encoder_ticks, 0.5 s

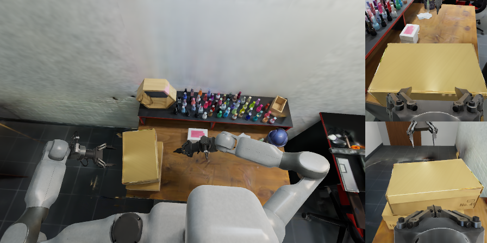R joints 31 42 -82 112 68 -13 -27, 365 101 284, -6 82 -57, 100 8 0, 0. L joints 151 -12 -110 -91 -42 -8 80, 316 426 282, 16 -70 -70, -98 -21 -1, 89. Camera 66 54 1296, 44 1 -90, 6 -100 2
2401,2531,1120,3317,2826,1901,1736,0,3768,1916,791,1012,1566,1955,2954,89

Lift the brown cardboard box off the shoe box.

2345,2703,1134,3179,2821,1928,1729,0,3791,1987,832,1111,1559,1874,2949,89
